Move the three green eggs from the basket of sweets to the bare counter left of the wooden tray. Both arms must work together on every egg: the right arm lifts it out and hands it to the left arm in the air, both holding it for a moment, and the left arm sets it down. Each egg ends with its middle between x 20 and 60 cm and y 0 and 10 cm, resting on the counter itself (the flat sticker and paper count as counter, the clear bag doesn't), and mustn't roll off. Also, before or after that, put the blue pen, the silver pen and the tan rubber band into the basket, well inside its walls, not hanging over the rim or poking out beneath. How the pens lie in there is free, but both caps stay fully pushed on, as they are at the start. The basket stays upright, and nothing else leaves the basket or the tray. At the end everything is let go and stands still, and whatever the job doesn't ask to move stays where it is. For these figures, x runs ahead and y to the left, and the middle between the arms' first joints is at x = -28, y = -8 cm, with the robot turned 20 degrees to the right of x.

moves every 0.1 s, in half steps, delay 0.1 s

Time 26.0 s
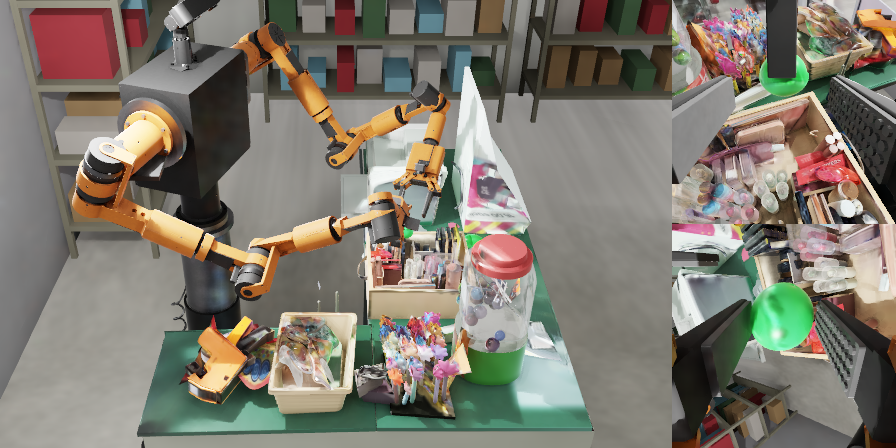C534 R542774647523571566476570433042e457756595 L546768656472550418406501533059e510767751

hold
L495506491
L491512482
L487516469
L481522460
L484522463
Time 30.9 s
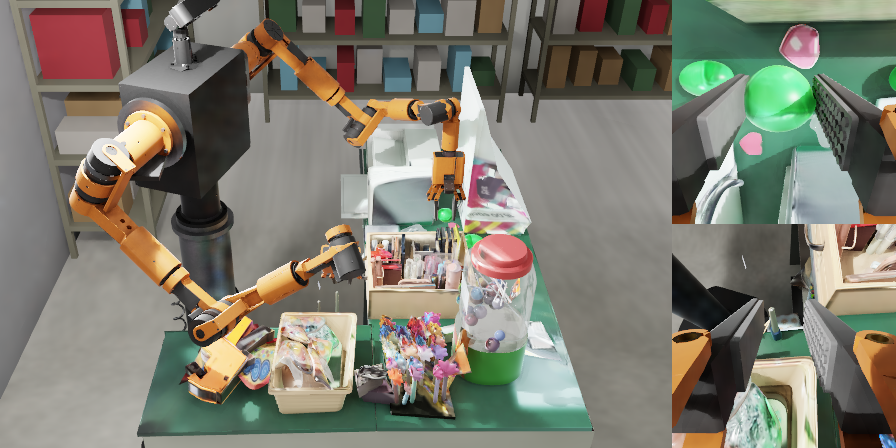C534 R502787612503581559600500495027e441767560 L576806705502600495400502500040e525750760

R488538502 L505542502
R494518502 L503518501500500500504
R498504501 L500504500
L500500500500500500490
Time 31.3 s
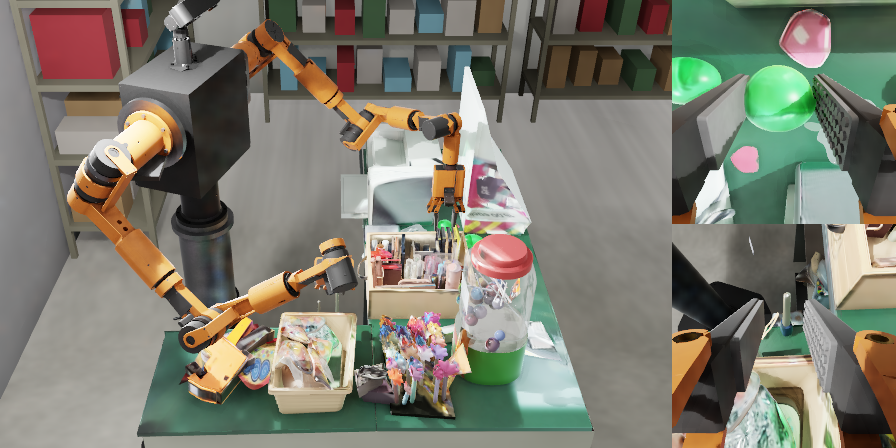C534 R499794612502581559600500496027e436772560 L577814706500600496400500500040e523753761

hold
R501514508 L501516502500500500504
R502526516 L500530500
R501538527 L498540501500500500490
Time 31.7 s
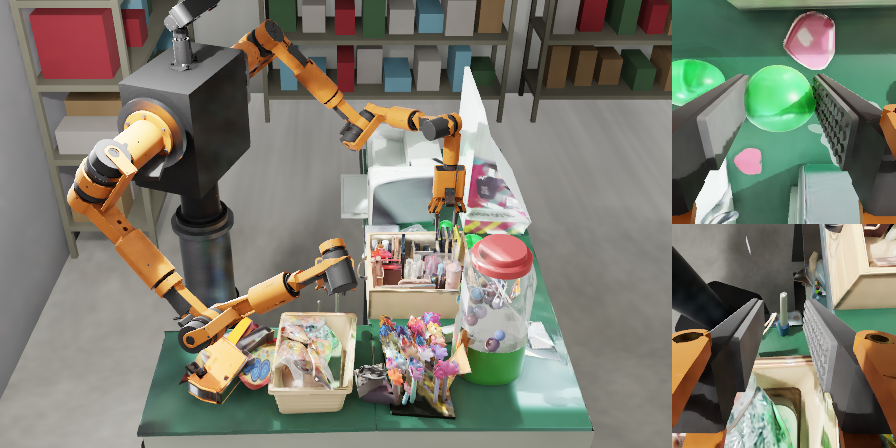C534 R500795613503581558600499496027e436772560 L578815706501600495400501500040e523753761

R502548535 L498546501
R500540530 L500540500500500500504
R499526520 L500528500
R500514511500500500473 L500514500500500500514
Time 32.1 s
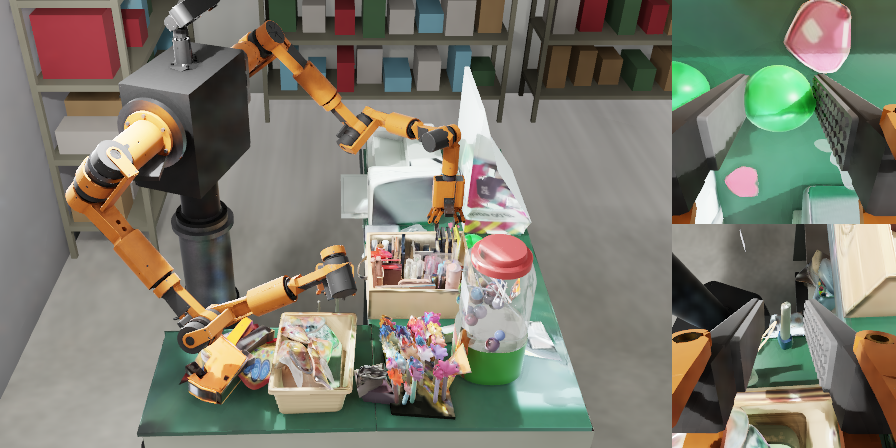C534 R500803619503581558600499496027e433776564 L578824706502600495400502500040e521756761

R501506504500500500473 L500504500500500500513
R500502500500500500485 L500500500500500500511
R500500500500500500495
R500500500500500500495
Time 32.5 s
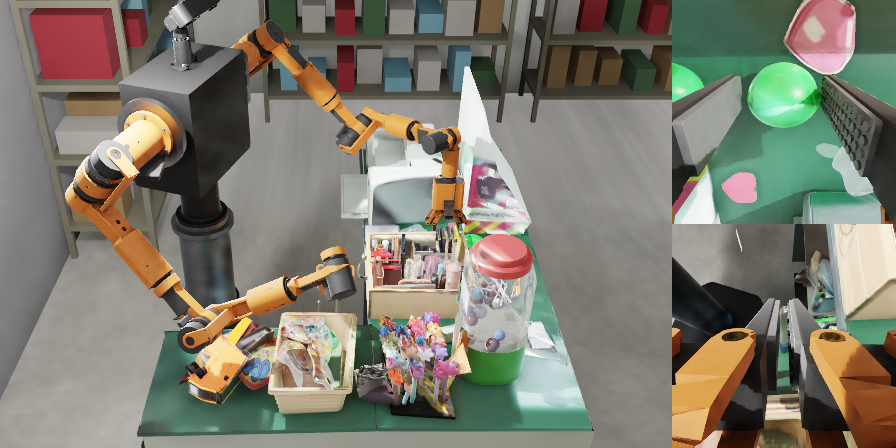C534 R500804620503581558600499496005e433776565 L578825706501600495400501500051e521756761

R500500500500500500495
R500482500 L500488500
R500466500 L499476503
R502438499 L501454502
R502414499 L501438502
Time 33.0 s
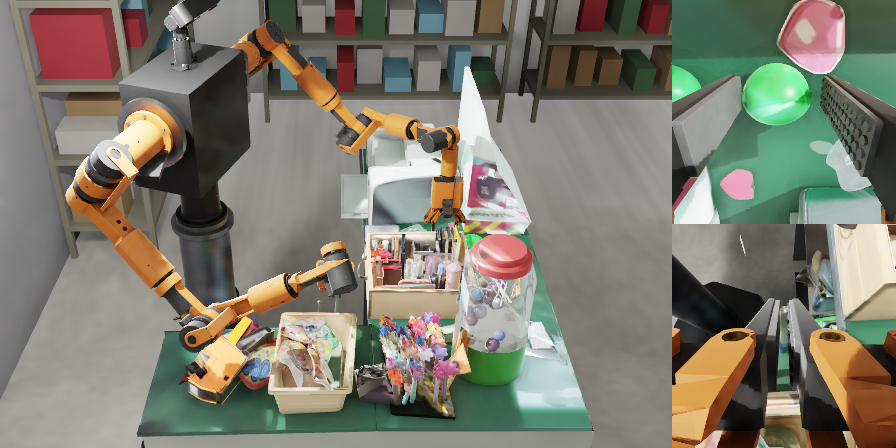C534 R500800620503582558600500496005e435774565 L577822706501600495400501501051e521756761

R502390499 L502420499
R502378499 L500410500
R504418477482498498495 L502420499
R507460455463496498495 L501432497
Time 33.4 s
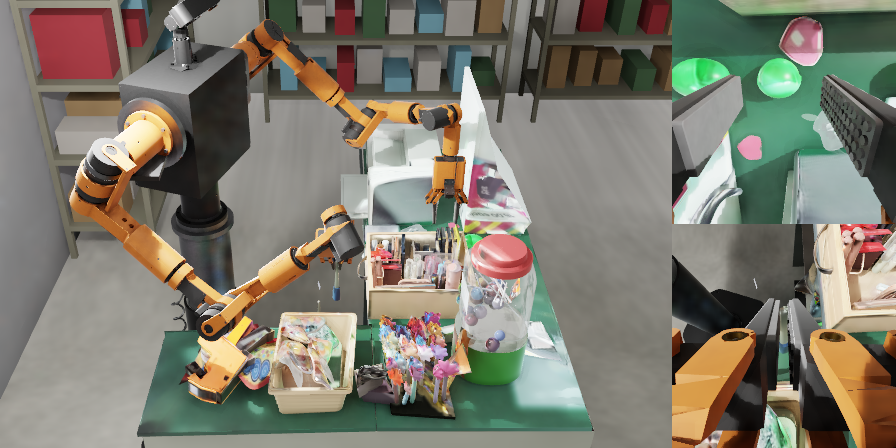C534 R500778619503583556600500496005e446765565 L577806706501600495400501501051e525750761

R507500438449496501495 L501454497
R509528431443498502495e534460505 L502470499
R508536429442498500495e526472512 L500486500
R507536431442496500495
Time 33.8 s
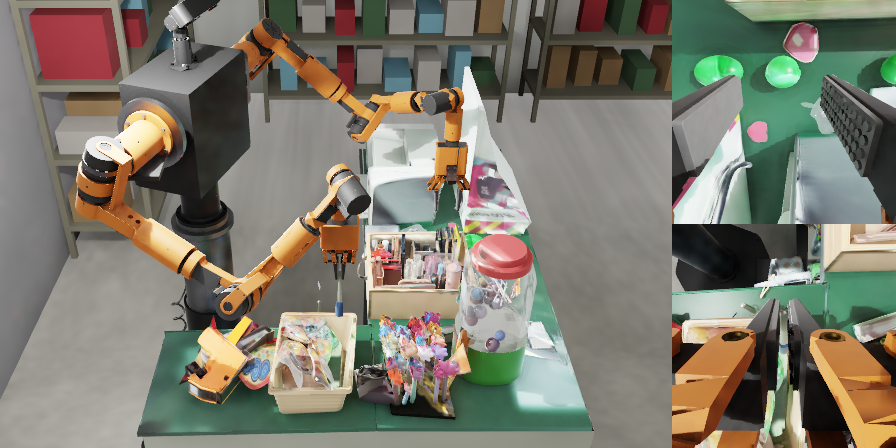C534 R501779606501598522600499498005e455754564 L577797706501600495400501501051e527746760

R507538436442496500495
R505544438441498500495
R504564441442500500495e499518528
R502584440444500499495e486540531
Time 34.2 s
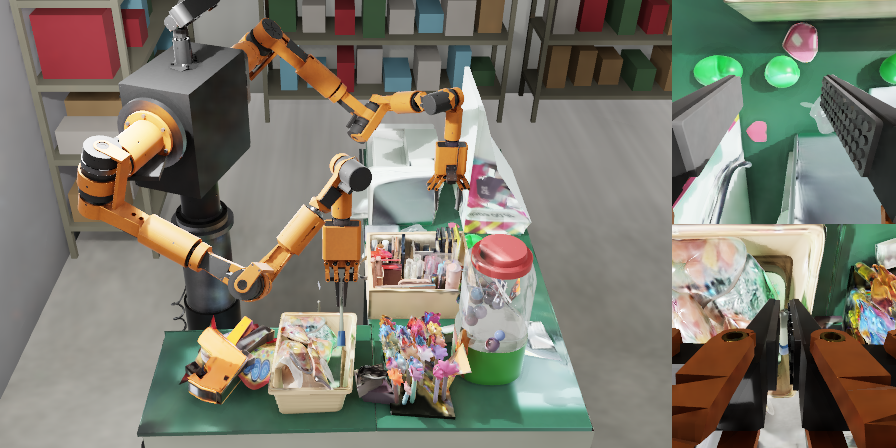C534 R503789591501597478600499501005e458751565 L577797706501600495400501501051e527746760

R498578458456500501495
R498564471464500500495
R498544482483500500495
R498534488e477532513
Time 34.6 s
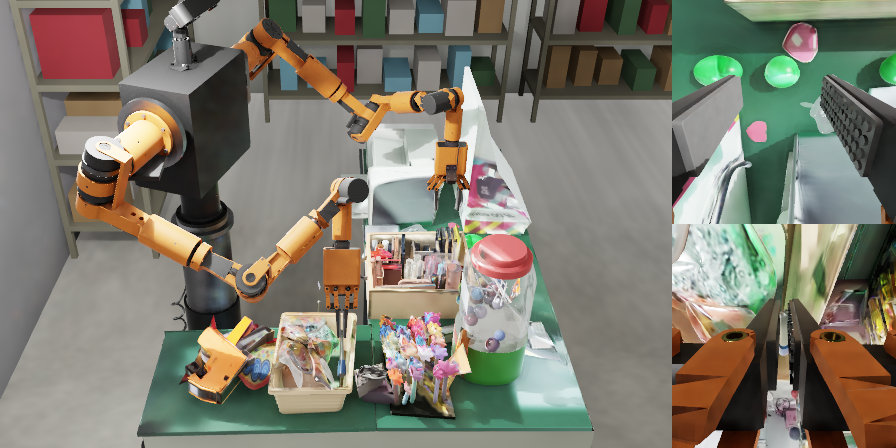C534 R502804583501586449600500501005e455758571 L577797706501600495400501500051e527746760

R500516494500500500514e480528516
R498504501500500500508
R501500502500500500507
hold
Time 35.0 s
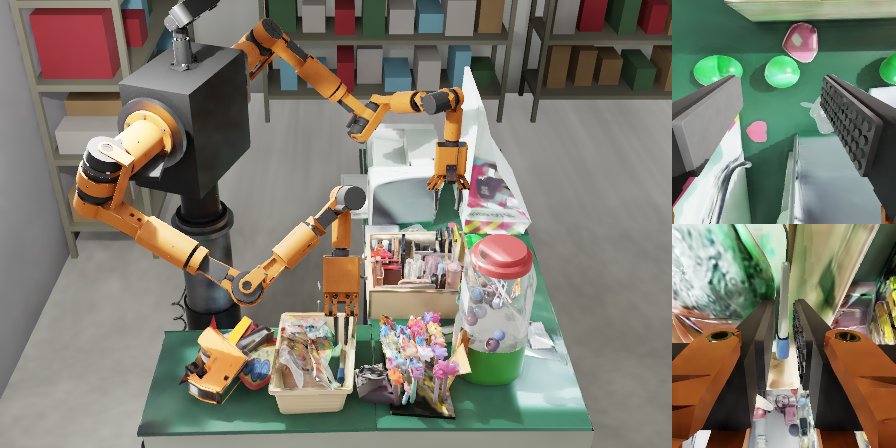C534 R502807582501586448600500501012e452762572 L577797706501600495400501500051e527746760

hold
hold
hold
R499482504
R500466511
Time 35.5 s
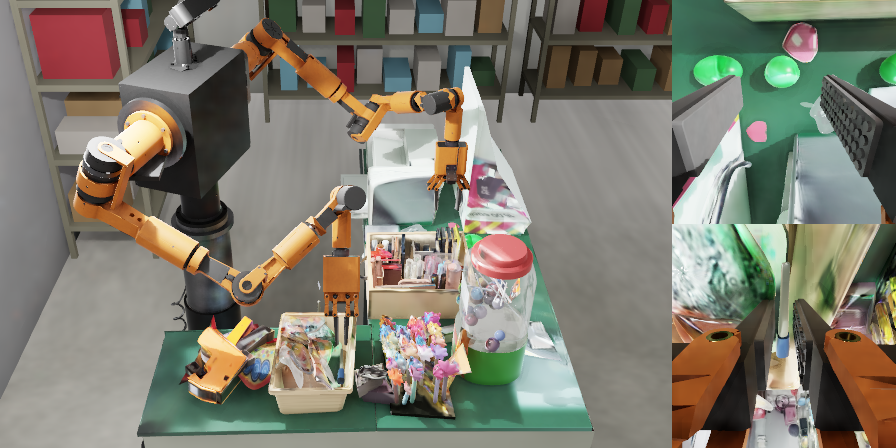C534 R502807582501586448600500501012e453761573 L577797706501600495400501500051e527746760

R496450523504500501500
R488438532508500499500e513488525
R486458533532500499500e493508505
R484484527555502499500
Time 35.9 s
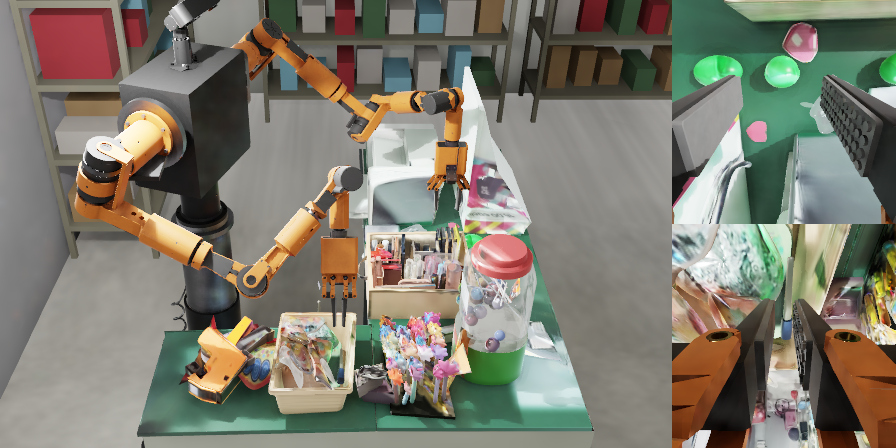C534 R501796587501589455600500501012e455759575 L577797706501600495400501500051e527746760

R479494525559502500507
R476498528559504500507
R476498528559504500508
R477498530561502499505
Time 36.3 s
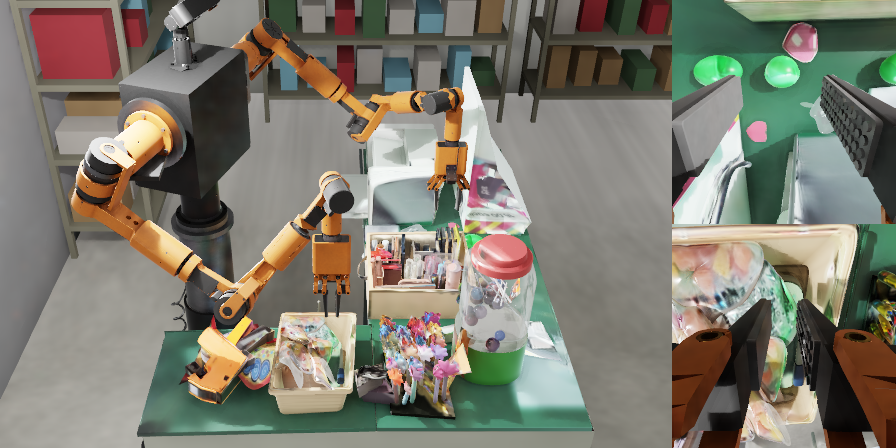C534 R496794593501600497600499499018e448765570 L577797706501600495400501500051e527746760

R474498529559502500507
R474498529558502500505
R480498526551502499506
R480498522544504499500
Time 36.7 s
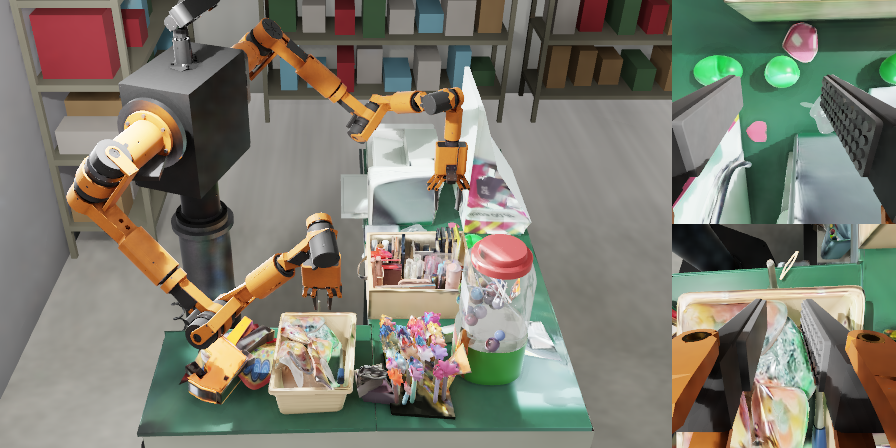C534 R491794600502592540600499498023e438773568 L577797706501600495400501500051e527746760

R486500516530502500500
R491500510520500501500
R495500504511500500500
hold
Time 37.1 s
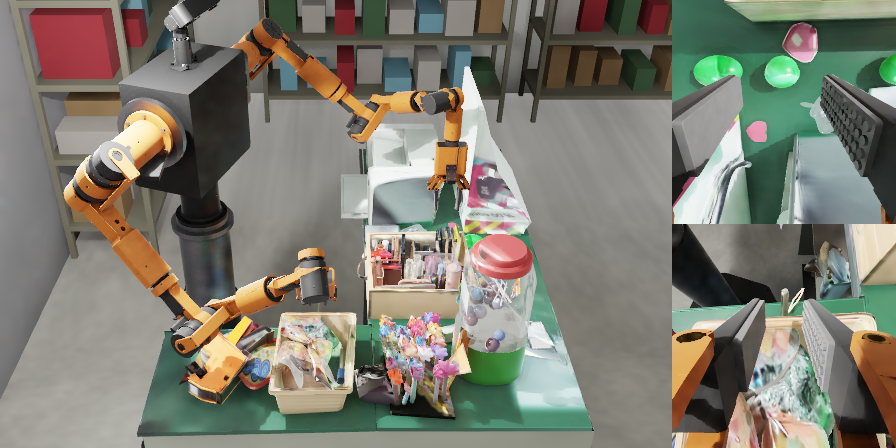C534 R489794603502582558600500497025e432777568 L577797706501600495400501500051e527746760

hold
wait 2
R502512510
R502524518
R501538527
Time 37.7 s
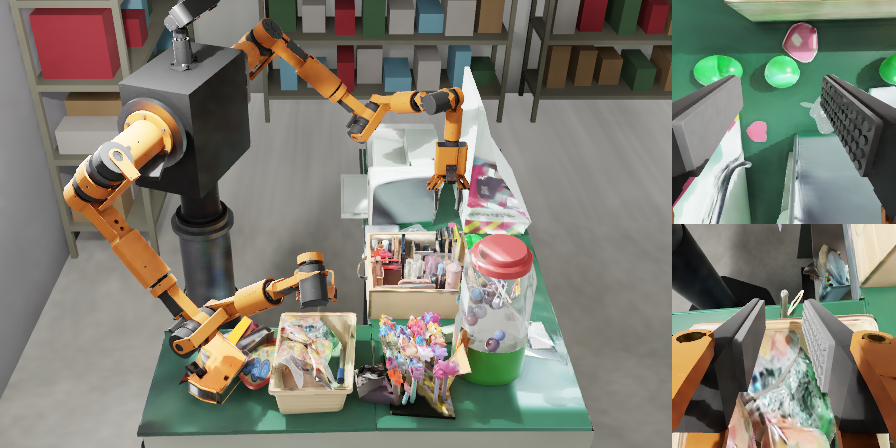C534 R489795604503581559600499496025e431778569 L577797706501600495400501500051e527746760

R500548536
R500540530
R499528520
R499514509500500500474
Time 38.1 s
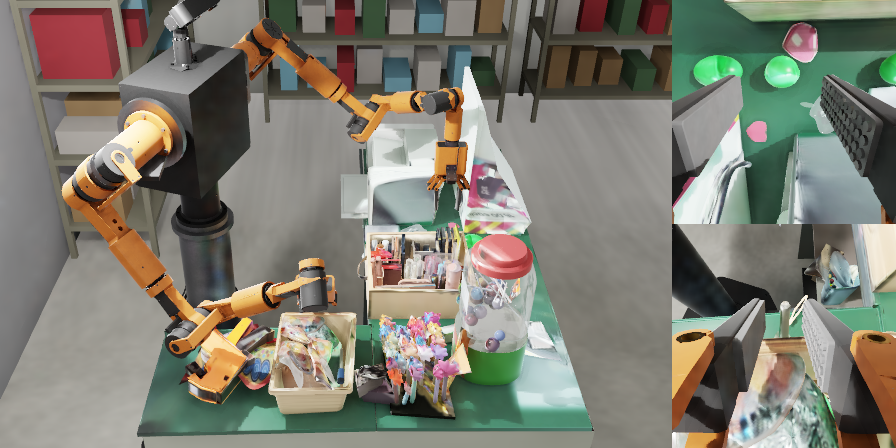C534 R489803610503581559600499496025e427782573 L577797706501600495400501500051e527746760

R499504504500500500474
R501502502500500500485
hold
hold
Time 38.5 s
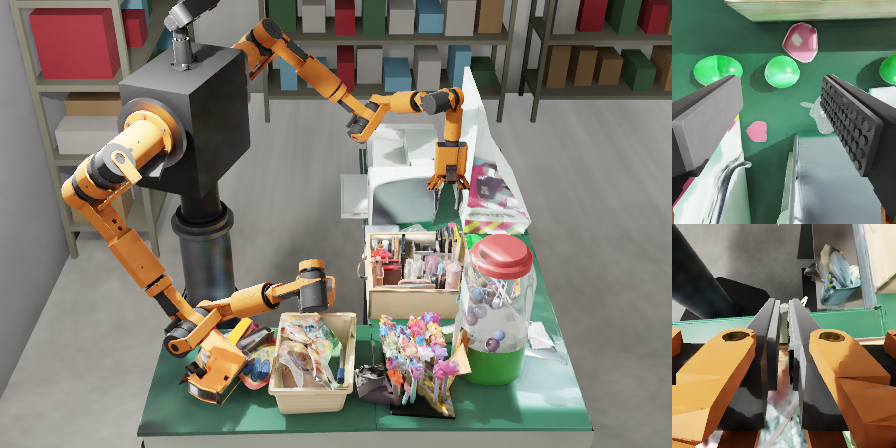C534 R489804611503581559600499496005e427782574 L577797706501600495400501500051e527746760

hold
R500484506
R500468513
R501436515
R500412513
R506394504
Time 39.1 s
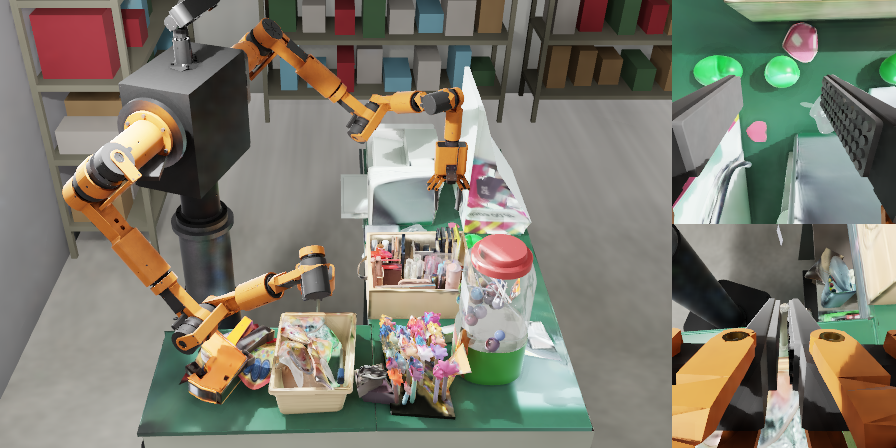C534 R489796613502581558600500496005e432779575 L577797706501600495400501500051e527746760

R509380497
R515430484475498501496
R524482472449498499496
R528510466442498500496e547448477
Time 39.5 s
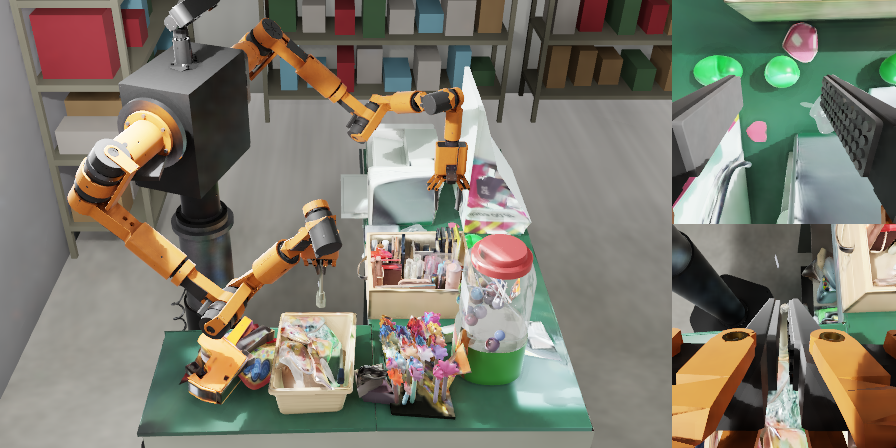C534 R491778611502588548600500497005e446767575 L577797706501600495400501500051e527746760

R529522464441496500496e539452479
R531524461441496500496
R528526464442498500496
R525530463441498500496
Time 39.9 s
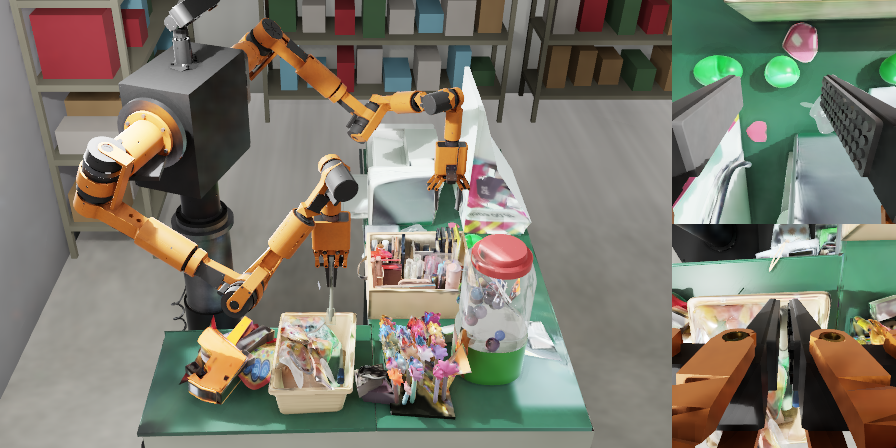C534 R497782603501600506600499499005e455758573 L577797706501600495400501500051e527746760

R522530467441496500496
R517558458442498500496
R515584448442500500496
R506578457453500500496e479538531
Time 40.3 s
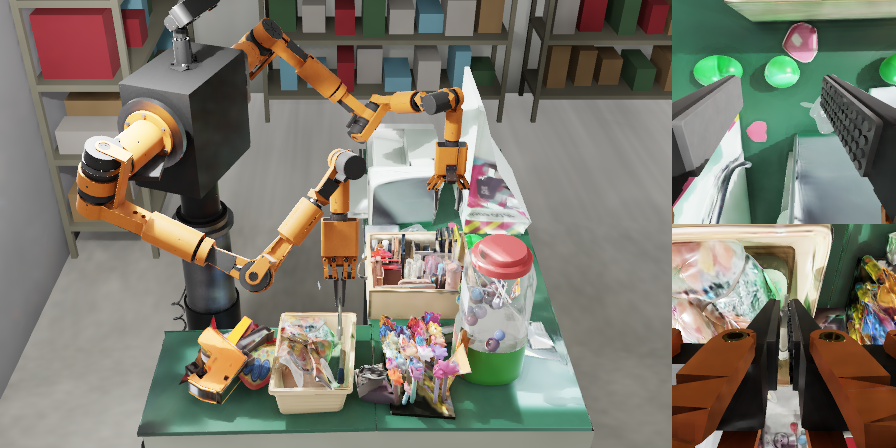C534 R502793594501592462600500501005e458755577 L577797706501600495400501500051e527746760

R500564470463500498496e477540536
R498548482481500501496
R497534491
R499516496500500500514
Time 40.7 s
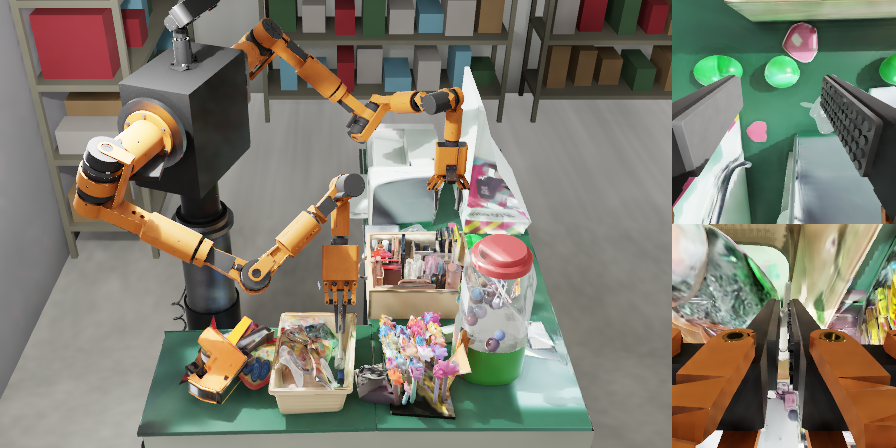C534 R502805589501582442600500501005e454761582 L577797706501600495400501500051e527746760

R499504498500500500509
R500500500500500500507e493510509
Re493510509
hold
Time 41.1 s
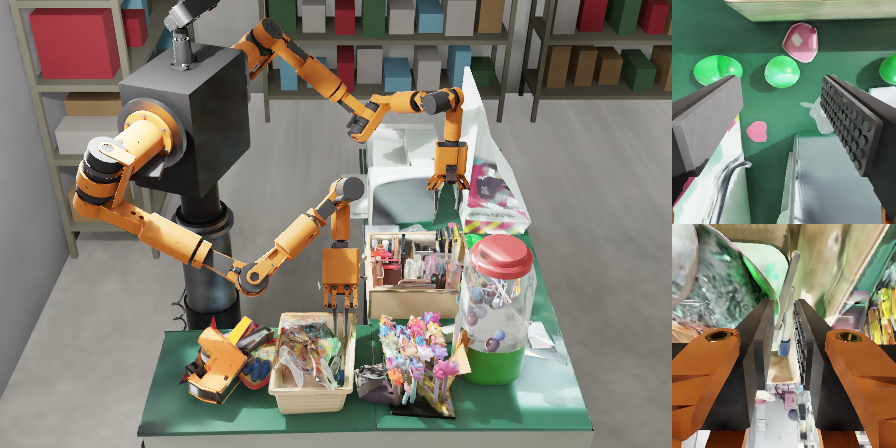C534 R502806588501582442600500502013e453763582 L577797706501600495400501500051e527746760

hold
hold
hold
R499486504
R501472508
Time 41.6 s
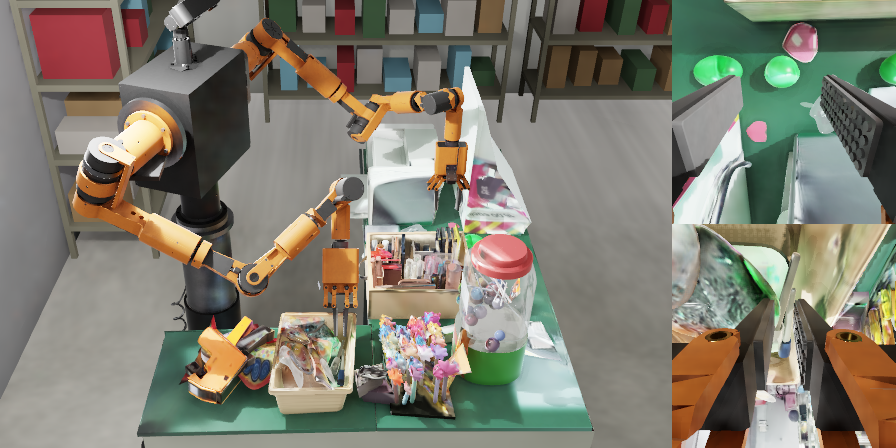C534 R502806588500582442600500501013e454762583 L577797706501600495400501500051e527746760

R499454522
R495440534502502499500
R492460543517518494500e507492536
R490482548530534489500e492508537
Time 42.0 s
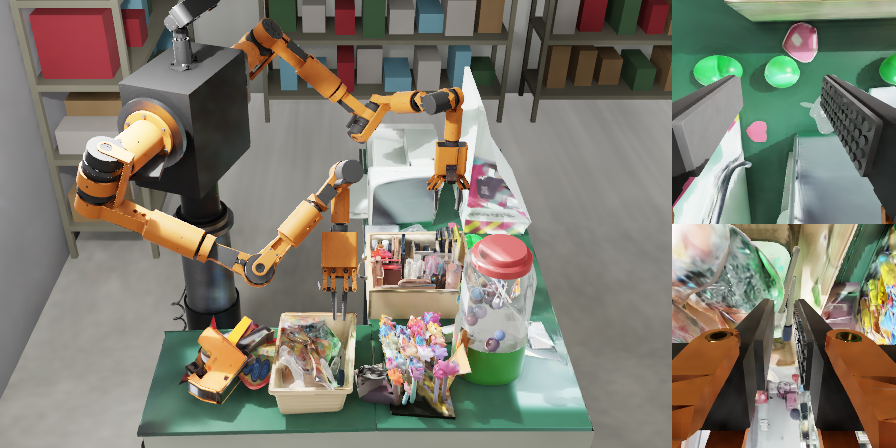C534 R501797594500583445600499498013e456759586 L577797706501600495400501500051e527746760

R484498555534538488508
R483502557534538488508
R481504560535538490510
R482504562535538490506
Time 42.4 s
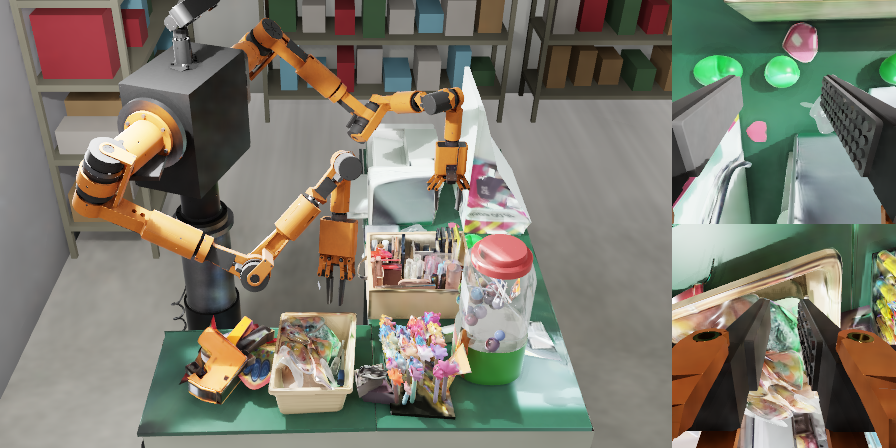C534 R498795605496594467595494469019e454762593 L577797706501600495400501500051e527746760

R483508559535540490508
R484512555536540489506
R486536543526530490506
R486558537519520493500
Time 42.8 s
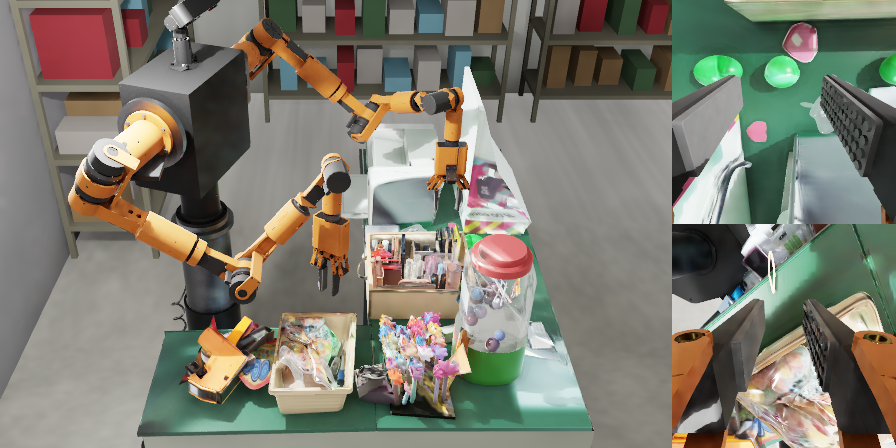C534 R495798617498600493581497441026e447768599 L577797706501600495400501500051e527746760

R490570519509510497500e457542486
R496574501e466532472
R500554494
R499534496
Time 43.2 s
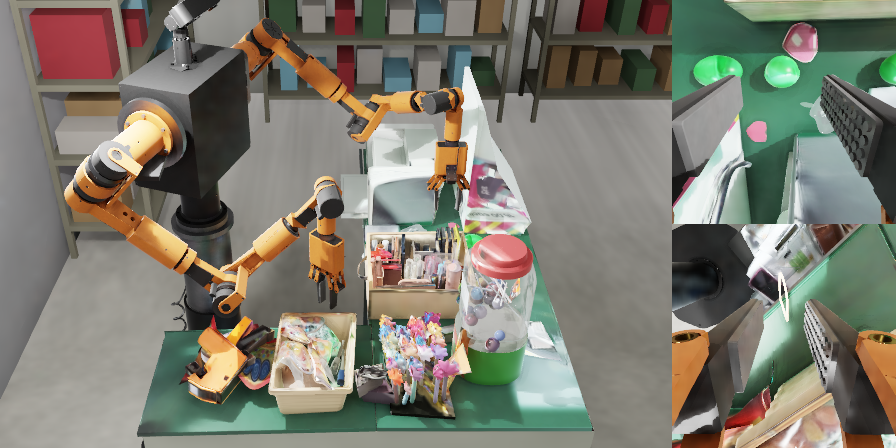C534 R494812620501600499577499436028e439776598 L577797706501600495400501500051e527746760

R498516501
R500504500
hold
hold
